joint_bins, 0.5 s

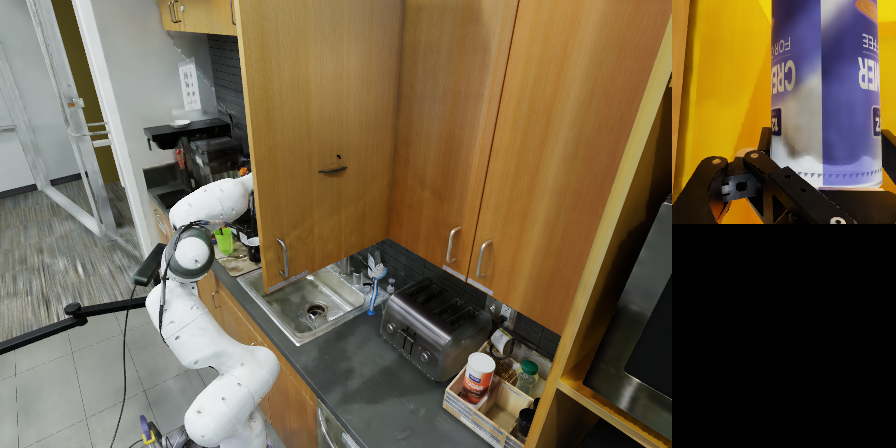R joints -68 -40 69 -93 13 139 25, 643 243 682, 87 -22 -43, 24 97 -2, 76. Camera -208 -630 1096, 55 69 -46, 78 -62 0

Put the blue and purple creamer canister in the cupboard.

107 137 151 127 128 147 123 106
